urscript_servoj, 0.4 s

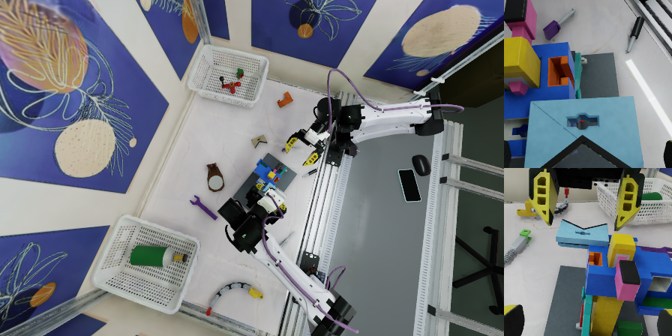R joints 14 42 23 1 -55 -21, 202 -115 210, 34 92 -19, 94 -33 11, 69. L joints -25 99 83 -67 50 86, 248 43 183, -26 -72 -64, -92 39 -6, 84. Camera 293 115 847, 8 -22 -97, -95 -31 -1
servoj([0.2433, 0.7353, 0.4037, 0.0199, -0.9516, -0.3662]) # right
rq_move(65) # right
servoj([-0.4374, 1.7262, 1.4555, -1.1715, 0.8738, 1.5084]) # left
rq_move(25) # left

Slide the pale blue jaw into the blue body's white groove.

rq_move(62) # right
servoj([-0.5005, 1.6777, 1.4293, -1.0575, 0.7894, 1.3904]) # left
rq_move(26) # left
